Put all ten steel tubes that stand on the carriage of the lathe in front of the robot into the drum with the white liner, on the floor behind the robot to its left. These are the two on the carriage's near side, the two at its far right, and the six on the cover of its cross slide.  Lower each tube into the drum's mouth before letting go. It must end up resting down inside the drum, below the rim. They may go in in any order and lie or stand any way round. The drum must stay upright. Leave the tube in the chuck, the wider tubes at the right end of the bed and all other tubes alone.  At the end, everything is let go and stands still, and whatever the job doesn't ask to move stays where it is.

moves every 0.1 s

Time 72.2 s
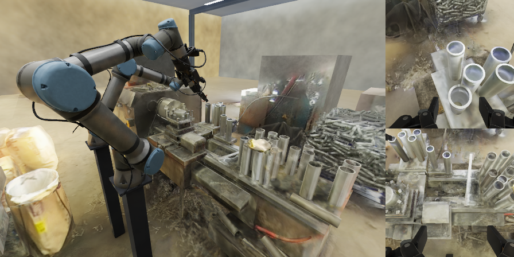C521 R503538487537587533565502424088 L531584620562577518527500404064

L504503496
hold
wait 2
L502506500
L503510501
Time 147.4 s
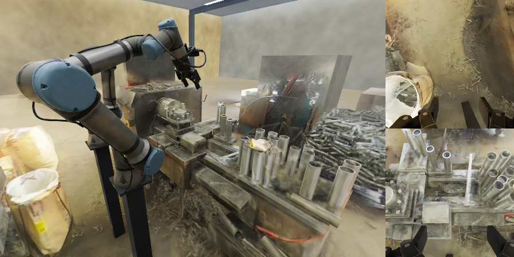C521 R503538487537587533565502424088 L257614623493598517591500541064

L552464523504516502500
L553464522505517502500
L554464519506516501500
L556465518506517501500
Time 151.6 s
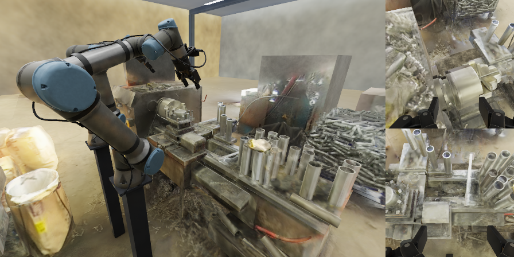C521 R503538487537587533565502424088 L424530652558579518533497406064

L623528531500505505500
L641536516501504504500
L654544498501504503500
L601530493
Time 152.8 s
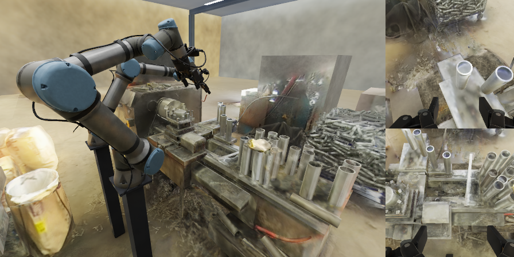C521 R503538487537587533565502424088 L541572624559579516525501403064

L582548417500501496500
L556537435500501497500
L533522460
L514509483
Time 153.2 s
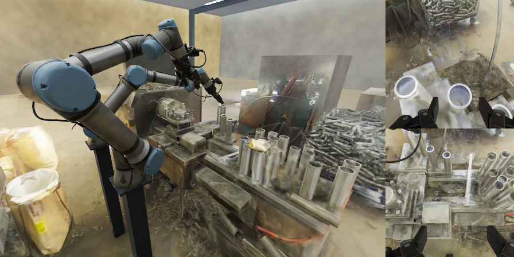C521 R503538487537587533565502424088 L561584602562577515523500403064

L504502497
hold
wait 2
L502505501
L504509501
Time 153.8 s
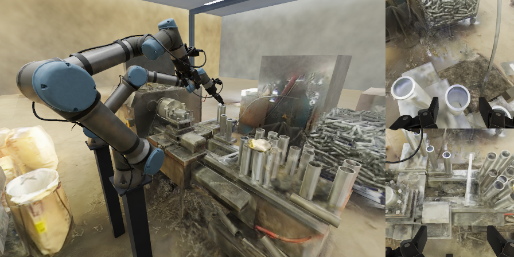C521 R503538487537587533565502424088 L561585602562577515524500403064

L504511501
L504509501
L504508501
L503509500
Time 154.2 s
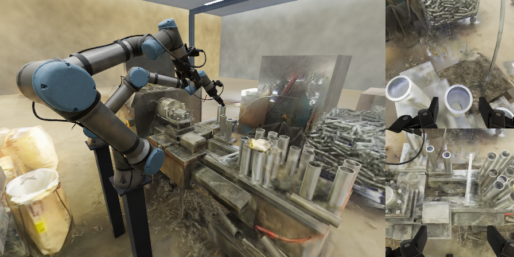C521 R503538487537587533565502424088 L563589602562577515524500403064

L503507500
L503506500
L502507501
L502505501
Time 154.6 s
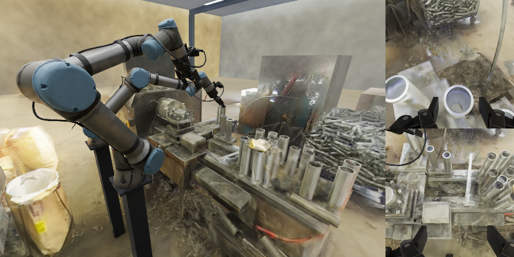C521 R503538487537587533565502424088 L564591602562577515524500403064

L502504500
L502505500
L502504500
L502503500
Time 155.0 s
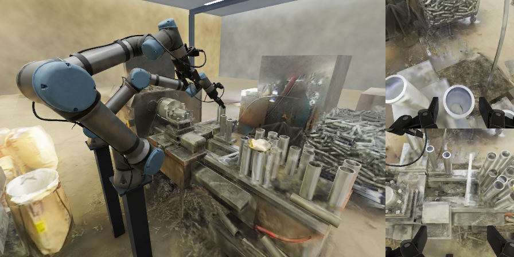C521 R503538487537587533565502424088 L564593603562577515524500403064

L502503500
L501502500
L501502501
L501502500
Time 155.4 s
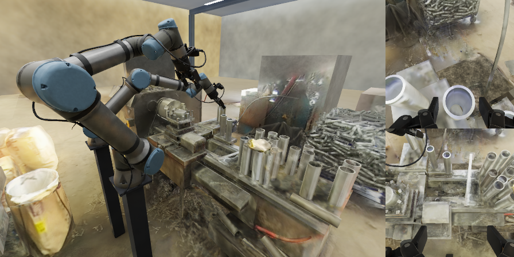C521 R503538487537587533565502424088 L564594603562577515524500403064

L501503500
L501503500
L501503500
L502503500
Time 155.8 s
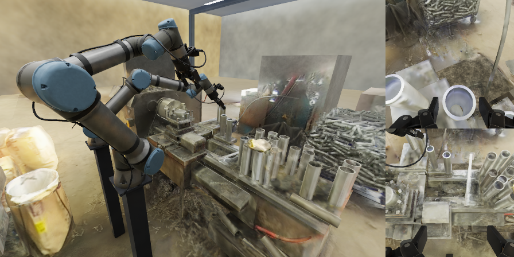C521 R503538487537587533565502424088 L565595603562577515524500403064

L502503500
L502502500
L501502500
hold
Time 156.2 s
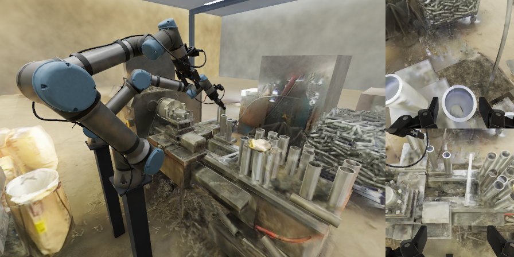C521 R503538487537587533565502424088 L565596603562577515524500403064

hold
hold
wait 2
L500500500500500500460
L500499500500500500460
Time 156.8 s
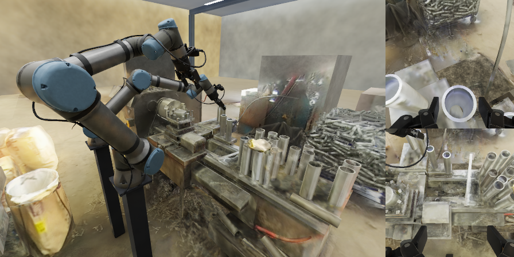C521 R503538487537587533565502424088 L565596603562577515524500403054

L500499500500500500460
L500499500500500500460
L500498500500500500460
L500498500500500500460
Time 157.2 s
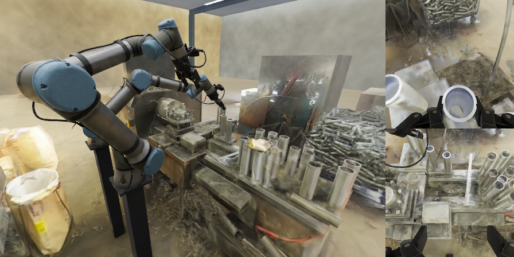C521 R503538487537587533565502424088 L565596603562577515524500403045

L500494500
L500490501
L500476501
L499462501
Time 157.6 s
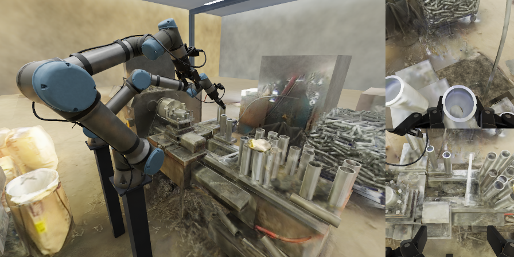C521 R503538487537587533565502424088 L565592603561578515524500403045

L486447501
L473442502500499499490
L458444503500498499490
L453450503500497499490
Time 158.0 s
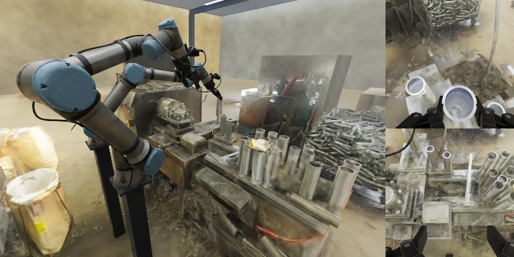C521 R503538487537587533565502424088 L555574603562577516525500403045

L447456503500497499490
L446458503500497499490
L444460503500497500490
L444460502501497500490
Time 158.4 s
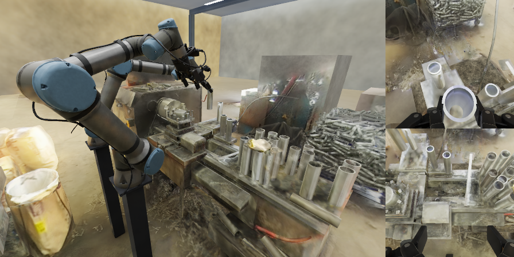C521 R503538487537587533565502424088 L535560604561577518529500404045

L444461502501496500490
L443462503501496499490
L443462504500496499490
L443462503500496499490
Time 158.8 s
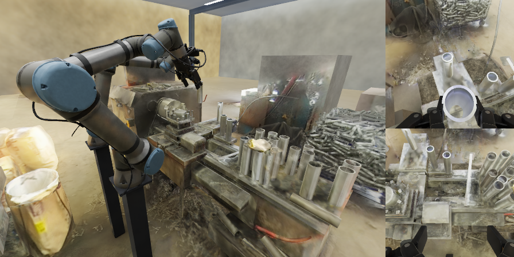C521 R503538487537587533565502424088 L515547605560577522534500406044

L443462502500495500490
L443463502500495500490
L443463503500495500490
L443463503500495499490
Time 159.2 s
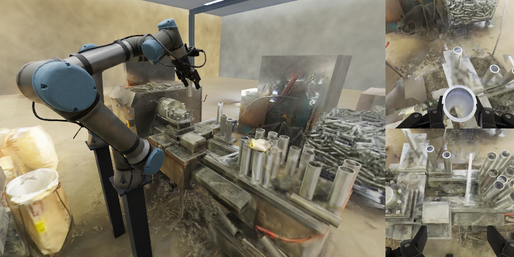C521 R503538487537587533565502424088 L494534606558577525539500408044

L443463503500495499490
L443464503501495499490
L443464502501495500490
L443464502501494500490
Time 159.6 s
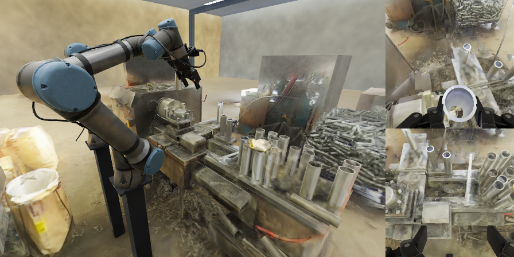C521 R503538487537587533565502424088 L473521607557577529546500411044

L443463502500494500490
L443464502500494499490
L443464502500494499490
L443463503501494499490
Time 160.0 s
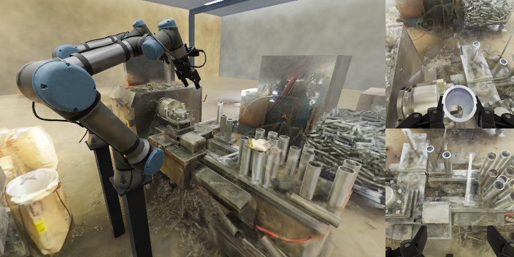C521 R503538487537587533565502424088 L453509608554577533552500415044

L443463503501494500490
L443462502501494500490
L443462502500493500490
L443463502500493499490
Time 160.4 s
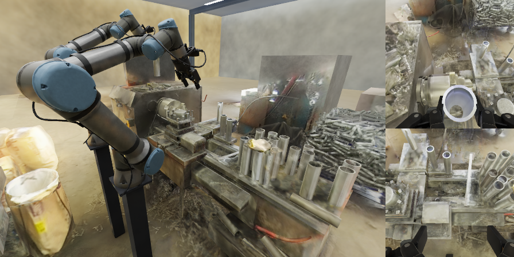C521 R503538487537587533565502424088 L432496609551577538559500420044

L443463502500493499490
L444464502501493499490
L444463502501493500490
L443464502501493500490
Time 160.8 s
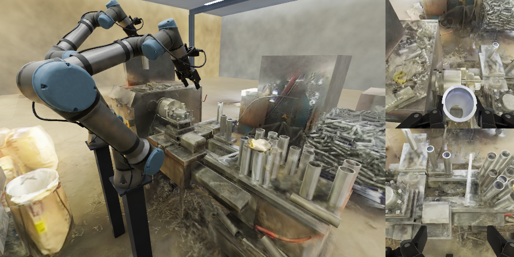C521 R503538487537587533565502424088 L411483611548577542566500425044

L452469501501494500490
L461475501501495500490
L480486500
L492493500
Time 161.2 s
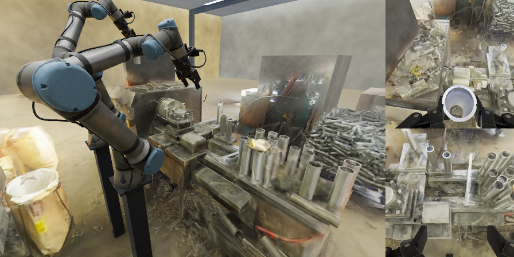C521 R503538487537587533565502424088 L398475611545577545571500429044

L501499499
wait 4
L498501503500499500490
L492505514499496500490
L481511531498492500490
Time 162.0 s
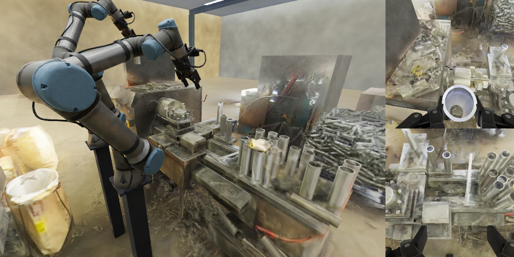C521 R503538487537587533565502424088 L397476614544577546572500431044

L468519549496487501490
L454526563495482501490
L438533571494478502490
L420540576494475501490
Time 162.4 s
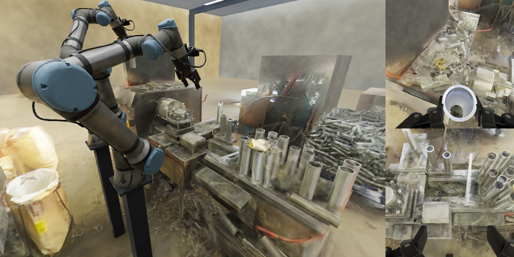C521 R503538487537587533565502424088 L379486636532580550586498450044

L403546575493472501490
L385552570492469501490
L370558559491467501490
L412539534495479500490
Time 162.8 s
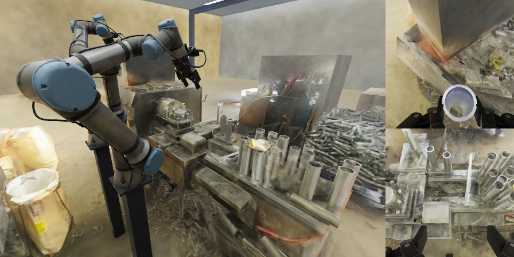C521 R503538487537587533565502424088 L338504660511586550599496486044

L405542523495478499490
L385551513494474499490
L397545510494476500490
L396548495494476499490
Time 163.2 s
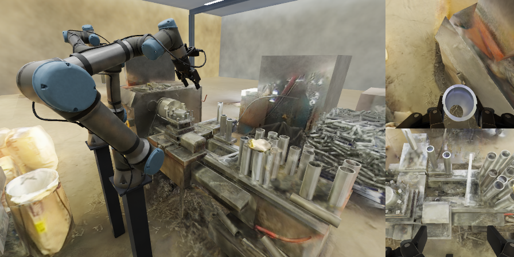C521 R503538487537587533565502424088 L302520665498589546599495514044

L383555480493473498490
L394550480494476498490
L401550467494476498490
L394557450494473497490
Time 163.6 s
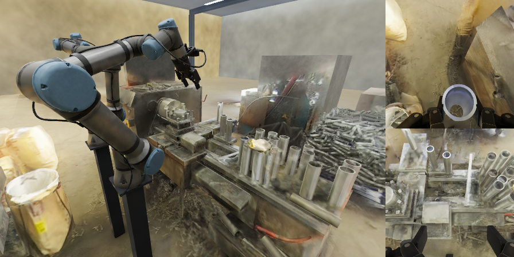C521 R503538487537587533565502424088 L264538656487592537589495545044

L406550453494476497490
L418549444495477497490
L417554428495474497490
L427548434495477497490
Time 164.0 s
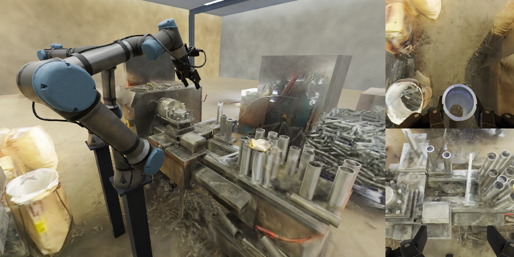C521 R503538487537587533565502424088 L233556636481595526572496569044

L441545432496479496490
L444549421496478496490
L432565389494470495490
L451558397495474495490
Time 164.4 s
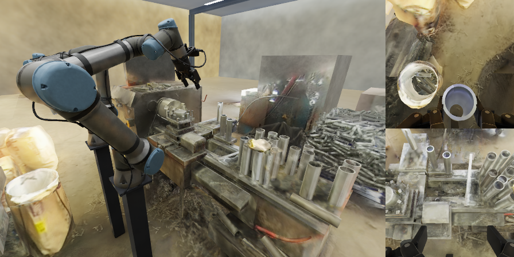C521 R503538487537587533565502424088 L208577602480597513545497589044

L465551405496476495490
L477543418497480496490
L486535433497484497490
L493526451498489497490
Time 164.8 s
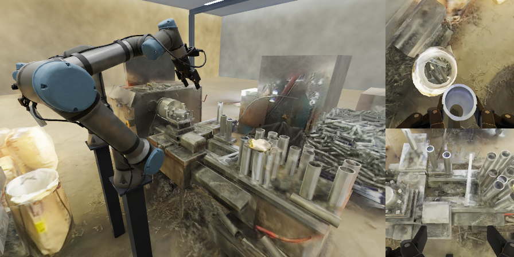C521 R503538487537587533565502424088 L200592573482598504522500598044

L496516470499493498490
L499507487500497499490
L500503497
hold
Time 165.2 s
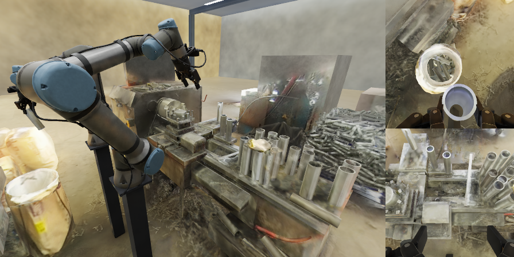C521 R503538487537587533565502424088 L199595568483599503518500598044

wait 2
L497503499
L489513496500499500490
L476528492
L464543488500497500490
L457558484500497500490
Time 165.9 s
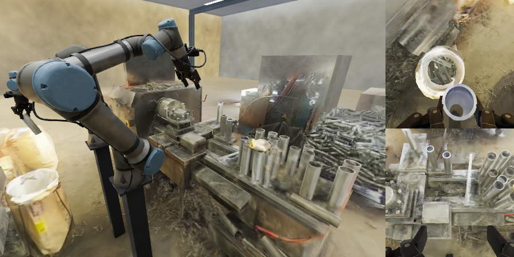C521 R503538487537587533565502424088 L190606565483599503516500599044

L454573481500496500490
L453587478499496500490
L456599477499496500490
L463609475500496500490
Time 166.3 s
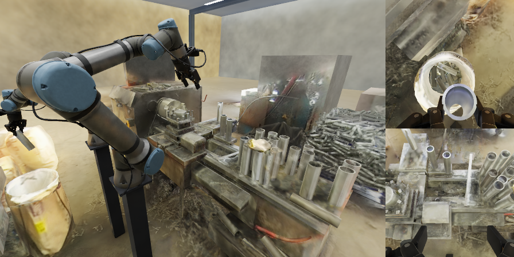C521 R503538487537587533565502424088 L174639557483598502511500599044

L472617475500496500490
L482620476500495500490
L493620479500495500490
L504617481500496500490
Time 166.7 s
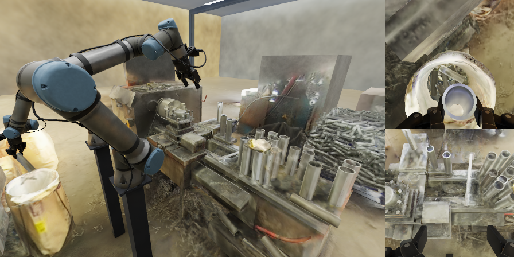C521 R503538487537587533565502424088 L168682549482598501505500600044

L513610484500496499490
L519599487500497499490
L522585490500496500490
L522570494
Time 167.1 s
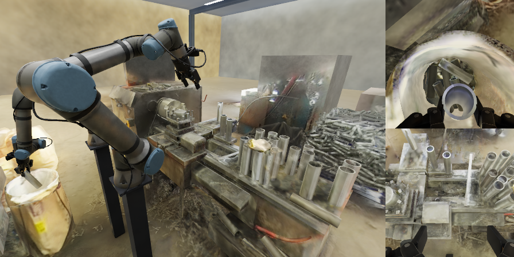C521 R503538487537587533565502424088 L175717544483598500501500600044

L519552496
L512532497
L506514499
L501504500
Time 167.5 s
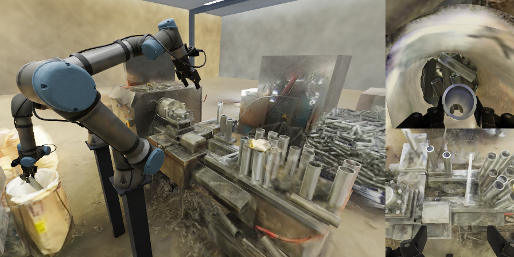C521 R503538487537587533565502424088 L179728544482598500500500600044

hold
hold
hold
L500499500500499500520
L500497500500499500520
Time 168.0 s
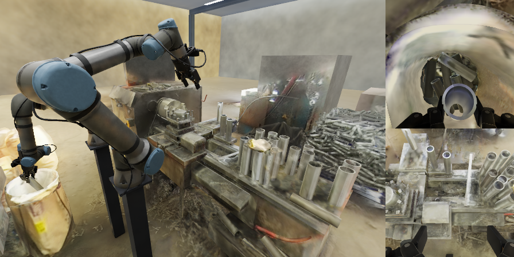C521 R503538487537587533565502424088 L179728544483598500500500600047

L500485500500500500520
L500472500500501500513
L501454504500505500500
L503444508500508500500
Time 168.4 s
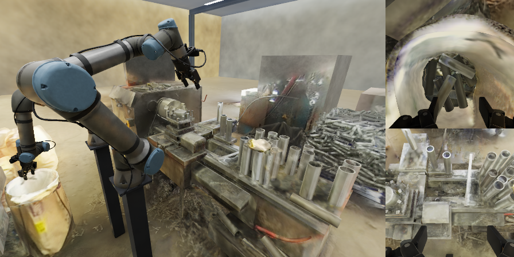C521 R503538487537587533565502424088 L179717544483598501503500600064

L507437516500511500500
L510438522500511500500
L514441528500512500500
L516443531500512500500
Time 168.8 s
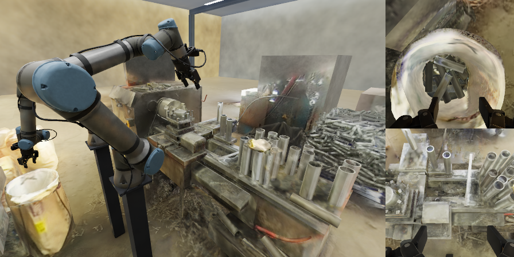C521 R503538487537587533565502424088 L183695552483599503517500599064

L519446535500513500500
L520448538500512500500
L523451540500513500500
L525453540500513500500
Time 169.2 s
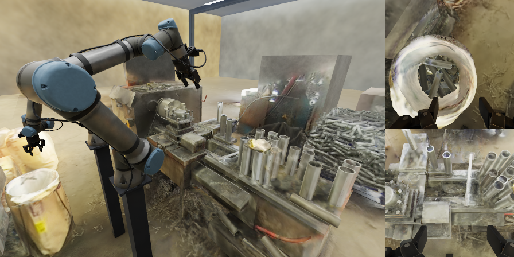C521 R503538487537587533565502424088 L191677566484599506533500594064

L528454541500513500500
L530456541500513500500
L532457541500513500500
L533459541500514500500
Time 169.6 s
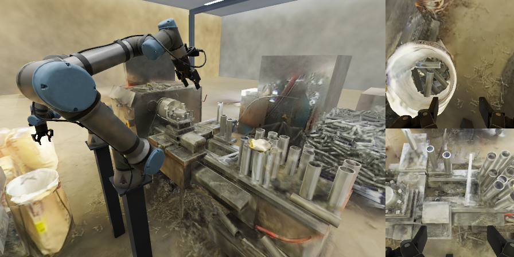C521 R503538487537587533565502424088 L202661581485599508548500588064

L535459541500514500500
L537460540500514500500
L539461539500514500500
L540462538500514500500
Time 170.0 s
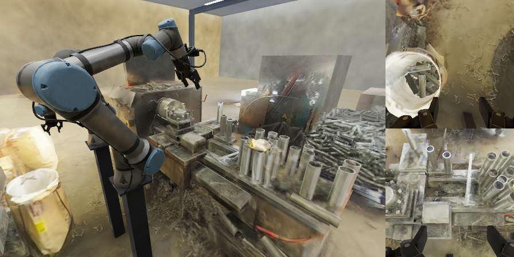C521 R503538487537587533565502424088 L215646596487599511563500578064

L541462537500514500500
L542462536500514500500
L544463535500515500500
L546464534500515500500
